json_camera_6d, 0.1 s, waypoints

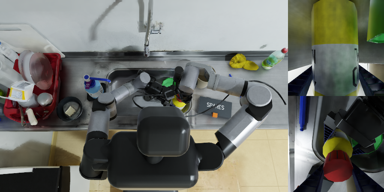R 215 4 1067, 0 34 94, -29 -90 32, 56. L 219 36 1158, 84 43 33, 34 -89 31, 88. Camera 1218, 0 -33 -94
{"right": {"position": [0.215, 0.004, 1.067], "rotation": [-0.957, 0.274, -0.095, -0.290, -0.900, 0.325], "gripper": 0.056}, "left": {"position": [0.219, 0.036, 1.158], "rotation": [-0.425, 0.149, 0.893, 0.336, -0.890, 0.308], "gripper": 0.088}}

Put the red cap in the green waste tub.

{"right": {"position": [0.215, -0.008, 1.037], "rotation": [-0.957, 0.273, -0.093, -0.288, -0.902, 0.321], "gripper": 0.015}, "left": {"position": [0.219, 0.036, 1.158], "rotation": [-0.425, 0.152, 0.892, 0.334, -0.890, 0.311], "gripper": 0.048}}
